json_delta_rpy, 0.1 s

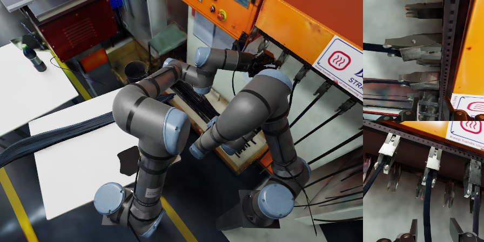R 416 -390 343, 52 -69 50, -85 -48 22, 44. L 480 -327 513, -1 -99 -14, 0 -14 99, 35. Camera -137 39 1172, 48 1 -88, 2 -100 0

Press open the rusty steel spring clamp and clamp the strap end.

{"right": {"position": {"x": -0.3, "y": 0.3, "z": -0.2}, "grip": 0.50}, "left": {"position": {"x": -0.2, "y": -0.2, "z": -0.4}}}
